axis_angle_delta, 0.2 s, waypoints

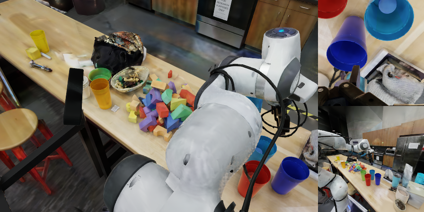R 403 -157 274, 9 -29 -95, 94 33 -1, 87. Camera -196 -18 871, 61 31 -73, 44 -90 -1

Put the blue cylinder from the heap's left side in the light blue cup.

position: -0.1 0.0 0.1; rotation: -0.46 -0.89 0.02 0.3; gripper: 8.8
